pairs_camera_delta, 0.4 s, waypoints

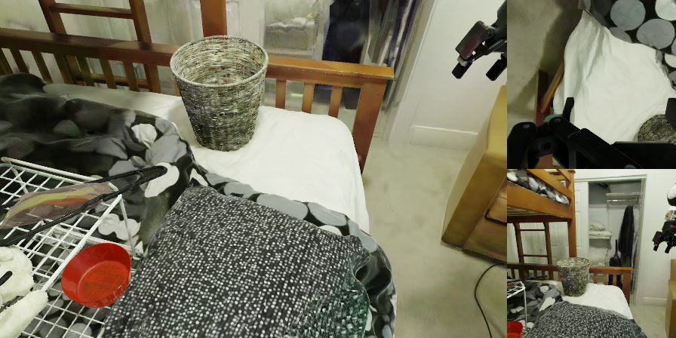R 423 -176 740, -24 65 72, -94 4 -34, 88. Camera 798, 0 -72 -70

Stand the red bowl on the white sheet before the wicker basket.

position x=-27 y=-1 z=+1 rotation rx=+1.4 ry=-2.3 rz=-1.7 grip=-38
